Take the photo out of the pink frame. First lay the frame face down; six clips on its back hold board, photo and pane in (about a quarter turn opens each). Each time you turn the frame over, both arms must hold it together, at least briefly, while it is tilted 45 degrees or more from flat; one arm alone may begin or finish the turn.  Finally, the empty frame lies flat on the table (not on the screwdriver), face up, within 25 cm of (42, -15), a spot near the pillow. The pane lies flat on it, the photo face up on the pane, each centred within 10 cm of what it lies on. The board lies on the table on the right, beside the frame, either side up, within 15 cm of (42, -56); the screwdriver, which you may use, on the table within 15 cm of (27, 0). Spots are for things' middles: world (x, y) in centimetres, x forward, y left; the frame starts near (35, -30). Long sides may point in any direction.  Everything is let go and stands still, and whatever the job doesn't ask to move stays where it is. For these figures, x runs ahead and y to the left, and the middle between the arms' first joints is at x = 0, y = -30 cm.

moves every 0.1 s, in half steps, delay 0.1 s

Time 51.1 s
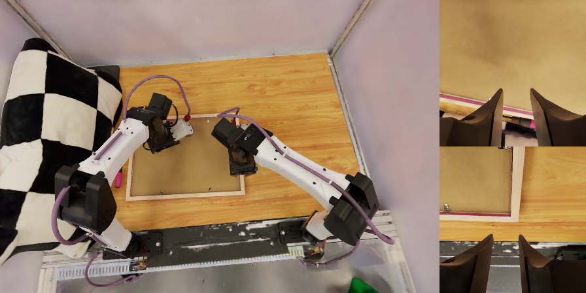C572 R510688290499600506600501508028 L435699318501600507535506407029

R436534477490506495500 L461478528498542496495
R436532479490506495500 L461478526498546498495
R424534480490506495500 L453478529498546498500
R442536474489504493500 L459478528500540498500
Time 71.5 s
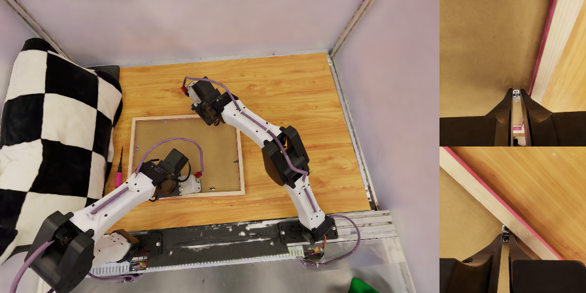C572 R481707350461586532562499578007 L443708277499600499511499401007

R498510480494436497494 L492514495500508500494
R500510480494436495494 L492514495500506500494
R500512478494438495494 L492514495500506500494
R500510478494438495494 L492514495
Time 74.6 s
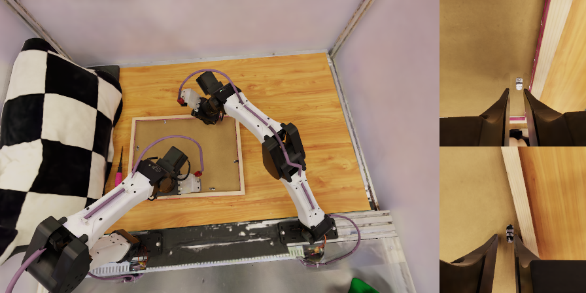C572 R481707348450586508519502598016 L444702279499600501509501400014

R512478505 L465478543500458496500
R518464504 L463488550500450496500
R524446502 L469492551501448494500
R530426501 L474490556503446492500
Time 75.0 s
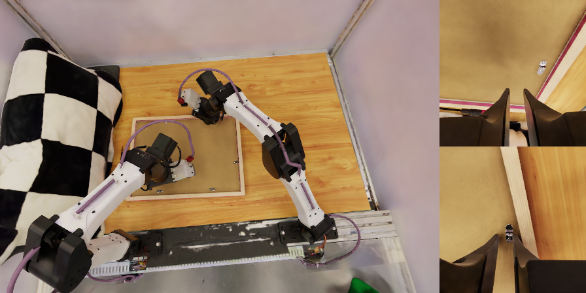C572 R482707347451587507519503598016 L437700287499600502530502405014

R532412501 L476488560507444491500
R530400505508502501500 L477488562507444491500
R535406490513496495500 L482490556507448491500
R536412480521490490500 L486492555507452491500
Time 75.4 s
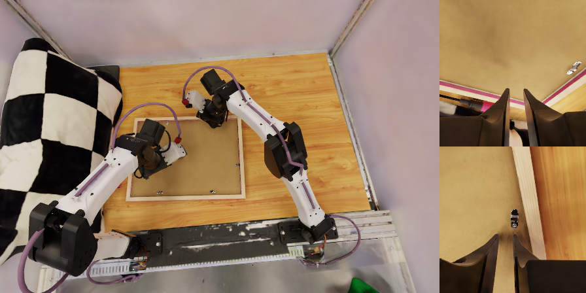C572 R489707342458591497520512597015 L432699295499600504554503416014

R535418477525486489500 L491492547507458491500
R537422476530484485500 L495492548507458489500
R526426479534480485500 L497492552509458489500
R522432480534478485500 L499492552509460489500
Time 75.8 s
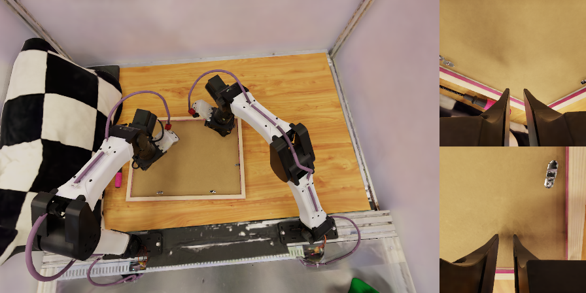C572 R500707331472595490516515598015 L429699301500600505569504427014

R517432476534478485500 L502490557509458489500
R513430473534478485500 L506490561509458489500
R509432475533480487500 L510490559509460491500
R497428470532480487507 L514490558509458491500
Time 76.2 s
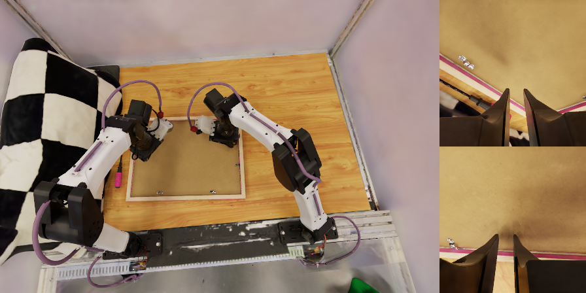C572 R506707319488598487508514599015 L428699309500600509580505441014

R491426467532480487507 L516490558507458491500
R488428463530482487505 L516488558507458491500
R492454463529486493500 L519488564507456491504
R493478467528490499500 L524488563505452490500
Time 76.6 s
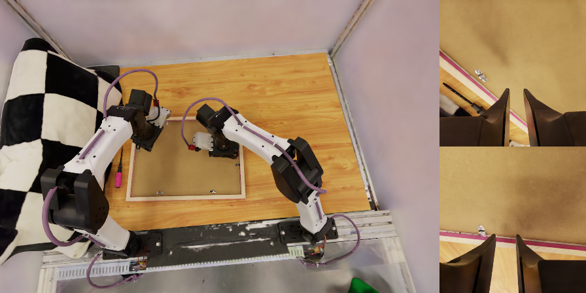C572 R508705307503599487498513599022 L430698319501599513589505455015

R492490483530496505500 L525488553505456492500
R476480514531500513500 L530488559505452492500
R464474532530502517500 L534488564503450492500
R464470540528504519500 L529488553503458494500
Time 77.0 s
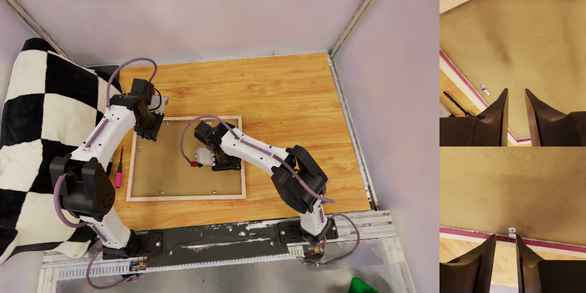C572 R512707300509599488495513599022 L433698329501599516597503474018

R464468538526504519500 L531490553503458494505
R466468539526502519500 L530490541500460496505
R466468537526502519500 L531486546502462496500
R464470536524502519500 L526500541502470496500
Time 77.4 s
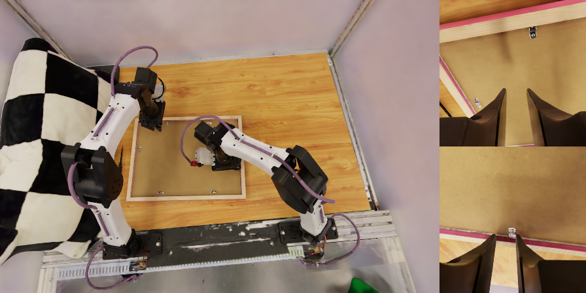C572 R512707301508599490496511599022 L437697338500598518600501492022

R466472533520500516500 L518510524500478498500
R473480523515500514500 L512516517498484498500
R480490514507500509500 L510514517500488498500
R487494509 L510508519502490498500
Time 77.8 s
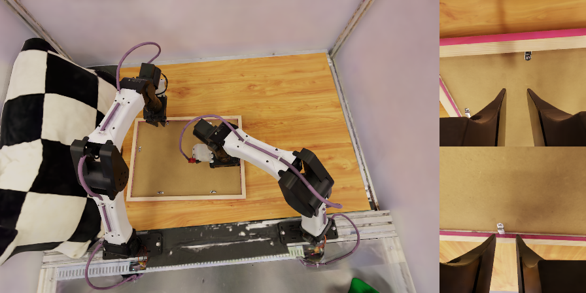C572 R508704304502600498496502600022 L438701342500599517600500500022

R494496503 L510502519502492498500
R496496502 L508502521504492498500
R496496502 L508502523504494498500
R496496502 L506504517502494500500
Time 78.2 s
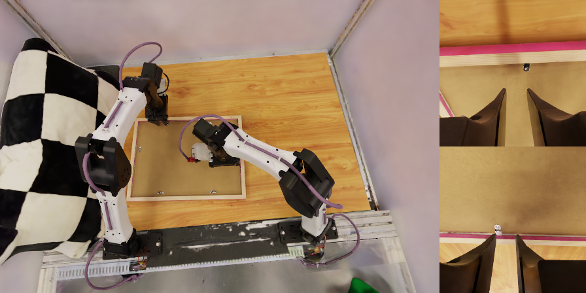C572 R508704305501600499496501600022 L438702343499599517600500502022

L506500517504494500500
L507496513504494500500
L505492507
R502502498 L505490507
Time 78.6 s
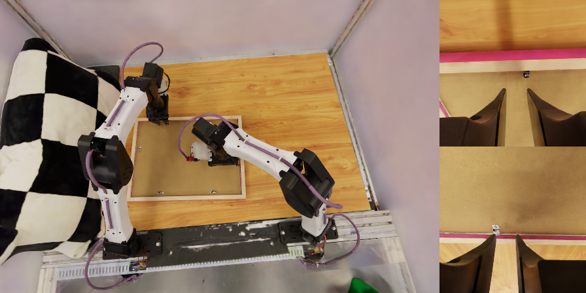C572 R507703305500600500496500600022 L438704344499599517600501503022

R502502498 L507490507
R502502496 L507490507
R504504496 L507490507
R504504496 L505492507
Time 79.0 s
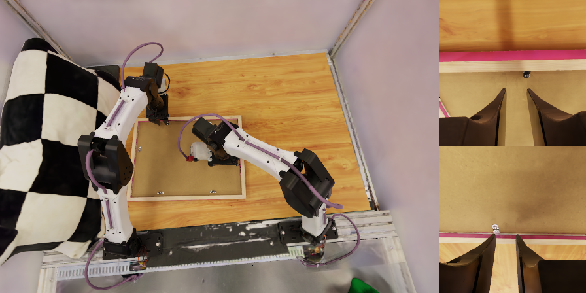C572 R507703305501600500496500600022 L439703345499598517600501505022

R502504498 L504494504
R502504498 L502496502
R502504498
R502504498
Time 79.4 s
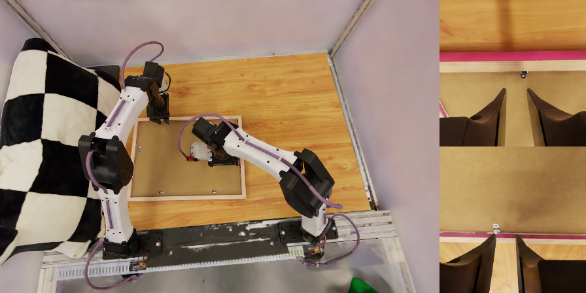C572 R507703305501600499496501600022 L439703345499598518600500505022

R502504498
R502504498
R502504498
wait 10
R505506494 L504502504500504500500
R507510489500502498500 L509506509
R510512483 L513510511500506498500
R506510483502504500500 L513520509498506500500
R499508490504504502500 L508536501494506499500
R494506495506504505500 L504544500492504501500
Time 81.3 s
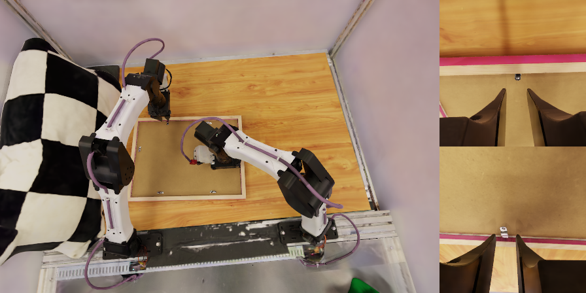C572 R511707302505600496497504600022 L441701348499598521600500504022

R492506501507504507500 L500544500494504499500
R492508501507502507500 L500542502496504500500
R492510503507502507500 L500540504
R494516503506502505500 L500544504
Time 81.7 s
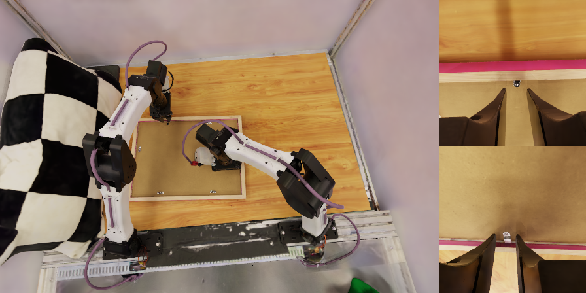C572 R511708301503600497497503600022 L441704348499598521600500504022

R494516503506502505500 L500544498494504499495
R494516503 L499544494492504501495
R494516503 L497538492492504501500
R494516503 L499532492494504499500
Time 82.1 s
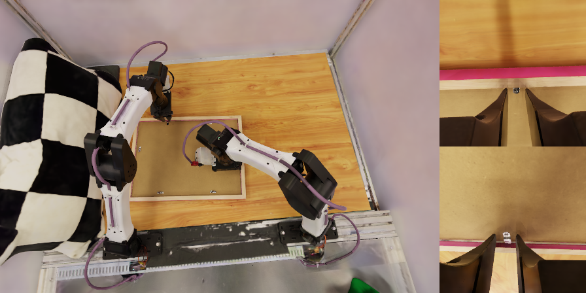C572 R511708301502600498498502600022 L441706349499598521600500504018

R494516503 L499528494494504499500
R494516503 L499528494494504499500
R494516503504502502491 L499528492494502499494
R494514503504502502491 L499526492494502499494
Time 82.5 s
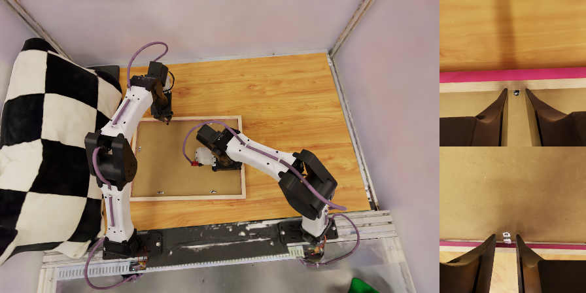C572 R511708302502600498498502600020 L442706349500598521600500503017

R494516501502502502493 L497524492
R492514495 L493524491494500501500
R492514495 L493524491494500501500
R492514495 L495524491494500501500
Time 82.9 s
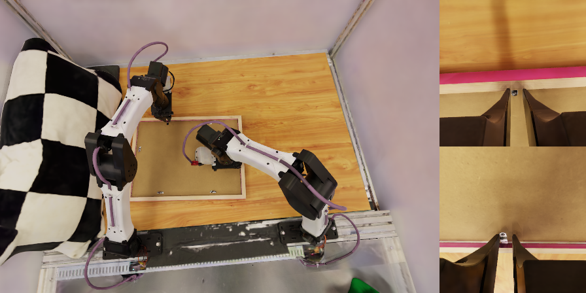C572 R511708302503600500498500600014 L442706349501598521600499502013

R492514495500502502494 L495524491494500501495
R492514495500502502494 L495524491494500503495
R492514497500502502495 L495524491494498503500
R494514501 L491524491496498504500
R494514501 L491524491496498504500
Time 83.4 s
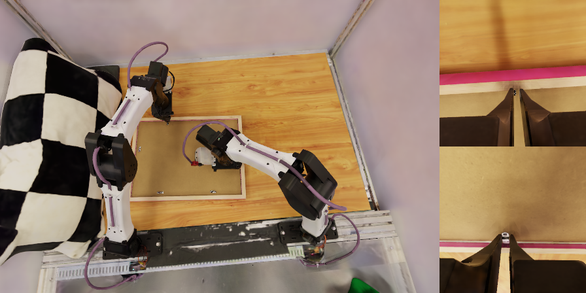C572 R511708302503600499498501600008 L443706349502598521600498501006

R494514501 L489524491494498503500
R492514501500500502493 L491524491494498503495
R492514501500500502493 L491524491494498503495
R494514501502502502494 L491524491493498505500
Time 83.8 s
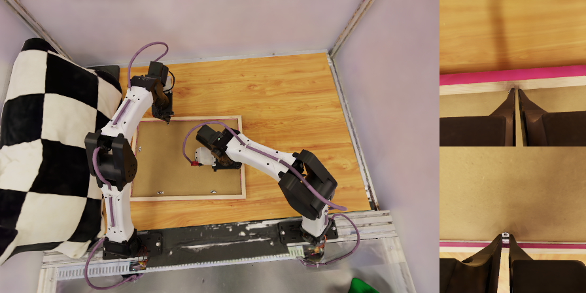C572 R511708302503600499498501600007 L443706349502598521600497501000

R494514501 L491524491493498505500
R494514501 L489524491493498505500
R494514501 L487524491493496505500
R494514503502516502494 L495524489495512510500
R495514508502528502494 L501524486495524512500
R495514508502534502494 L503524486495528514500
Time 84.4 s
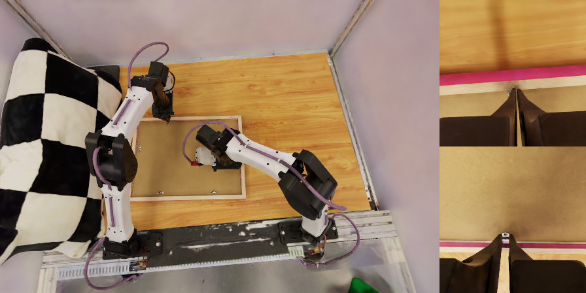C572 R511708302503600499501501600007 L443706349502598521600498498000

R495514508502574502494 L499524486494568521500
R493514505500614502494 L499524488495606530500
R491514505500648502494 L497524488494640536500
R492514503500666502494 L495524487494658540500
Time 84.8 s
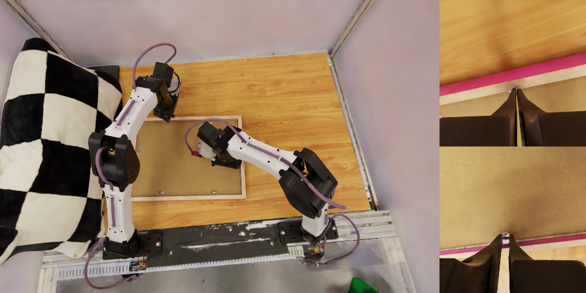C572 R511708302501600500539500592007 L444706349500598521591509460000

R494514503500636500494 L495524485493628531500
R496516504500604500494 L496524481492594523500
R497514506498572498494 L498522480492564515500
R499516506500550498494 L500522478493544509500
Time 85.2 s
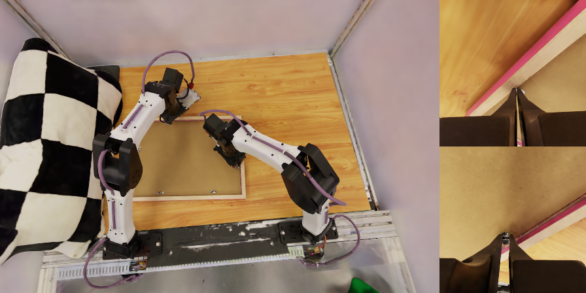C572 R511708302501600499582500558007 L444707348498598522556519419000

R498516504500580498494 L500522480492574515500
R498516504500614498494 L498522480491606525500
R498516504500602498494 L498520482490592521500
R496516504502572500494 L498520484490564515500
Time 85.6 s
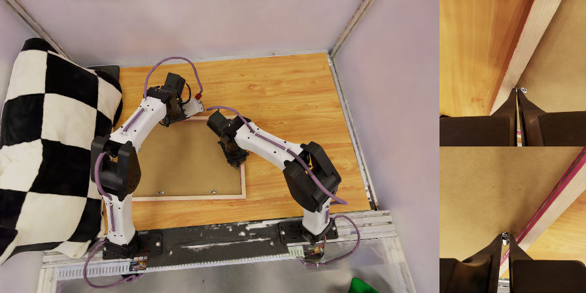C572 R511708303501600498598500522007 L444707347497597523520523405000

R496514504502538500494 L497516490491532507500
R497514506504520498494 L501514490492516501500
R497514506504512498494 L501514488492508497500
R497514506504508498494 L501514488492504497500
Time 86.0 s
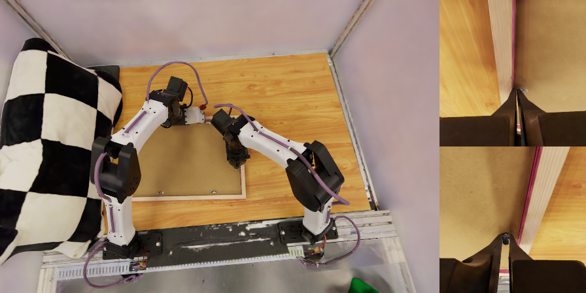C572 R511708303501600497600499509007 L444707347496597522506522403000

R497514506504508500494 L501514488492502497500
R497514506504506500494 L501514488494500495500
R497514506504506500494 L501506494494500495522
R497514506504506498494 L500498498494500495522
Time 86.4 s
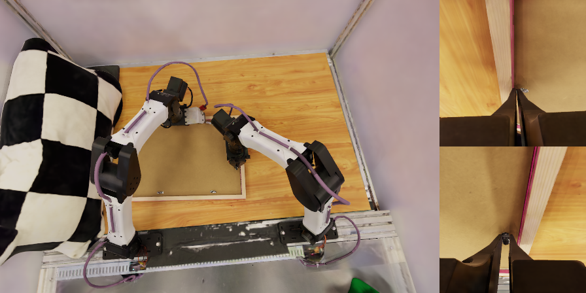C572 R511708303501600497600499508007 L444707347496598522505522403001

R497514506504506498494 L500494498494500495521
R498516504 L499484512
R498514504 L499472514
R498514504 L499460514
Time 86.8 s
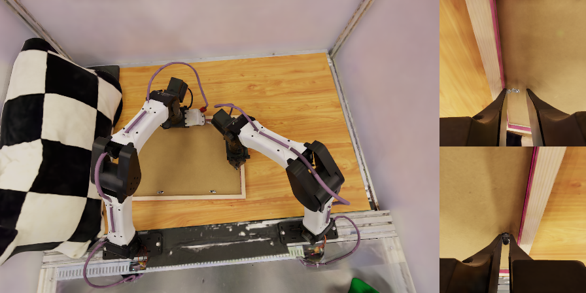C572 R511708303501600497600500507007 L445708345497598518503518402021

R498514504 L499448514
R498514504 L499438514504496496500
R498514504 L499440514506496497500
R498514504 L497448512506496497500
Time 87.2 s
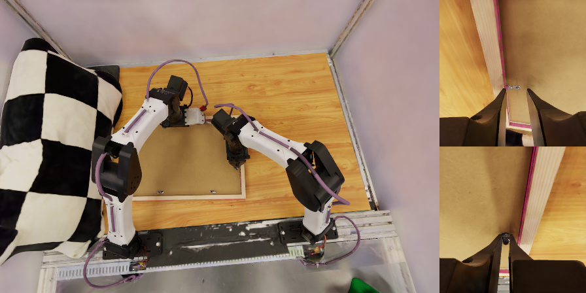C572 R511708303501600497600499506007 L445705346497598518503518402022

R498514504 L496460504
R498514504 L496462504
R498514504 L496462504
R498514504 L495462506
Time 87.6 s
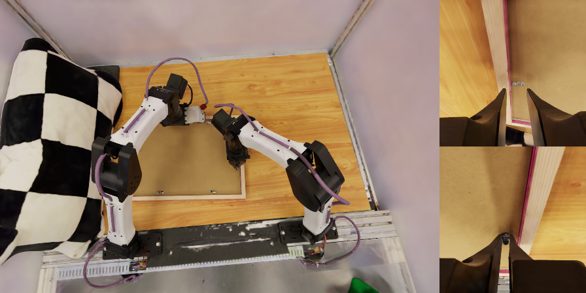C572 R511708303501600497600499506007 L445705346497598518503518402022

R497514506 L495462506
R498514504 L497468506
R498514504 L500474504
R498514504 L502480500
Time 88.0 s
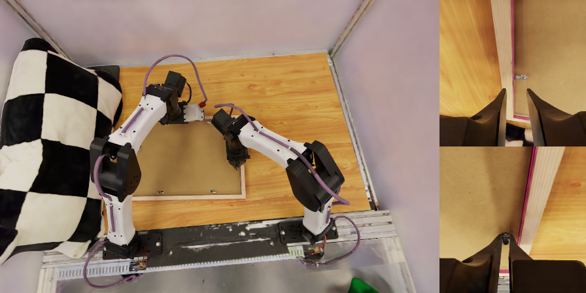C572 R511708303501600497600499506007 L444703347497598518504518402022

R497514506 L502480502
R497514506 L504484504
R498514504 L502490502
R498514504
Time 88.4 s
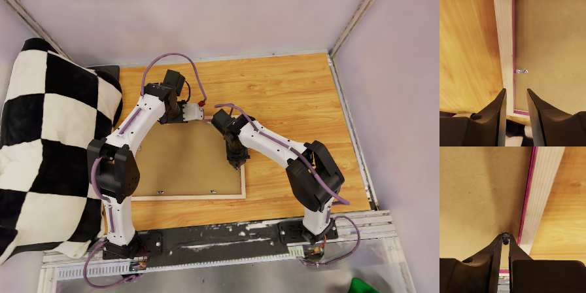C572 R511708303501600497600499506007 L444700347498598519504519402022

R498514504 L502506500
R498514504 L502506500
R498514504 L502506500
R498514504 L502506500
